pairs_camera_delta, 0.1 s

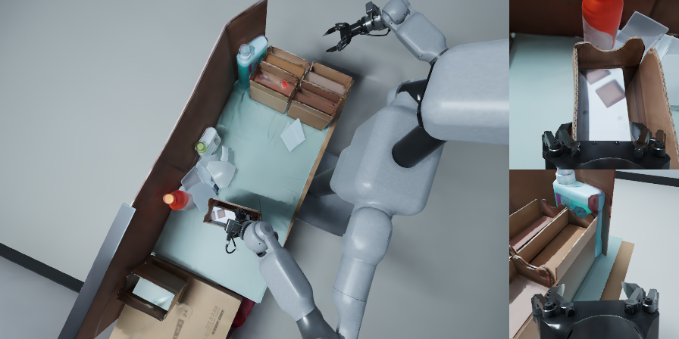R 333 -600 1150, -78 12 62, -2 -99 16, 85. L -106 218 1043, -41 1 91, 31 -94 14, 79. Camera 1270, 0 -16 -99

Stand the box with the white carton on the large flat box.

R: position x=-44 y=+37 z=-29 rotation rx=-0.9 ry=+5.1 rz=+3.2 grip=-22 | L: position x=-24 y=+76 z=-15 rotation rx=-0.3 ry=-0.7 rz=-1.0 grip=-19
